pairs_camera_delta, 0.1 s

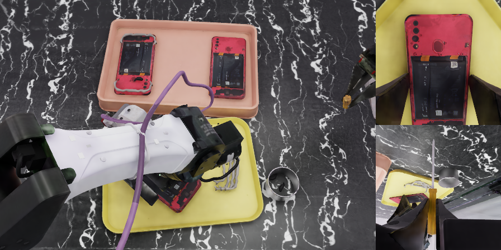R 291 -48 641, -16 53 83, 55 74 -37, 10. L -64 89 723, -47 4 88, 60 -72 35, 81. Camera 710, 0 -44 -90

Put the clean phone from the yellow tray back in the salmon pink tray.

R: grip=-10 | L: position x=+1 y=-20 z=-36 rotation rx=-0.1 ry=+0.2 rz=-0.6 grip=-19
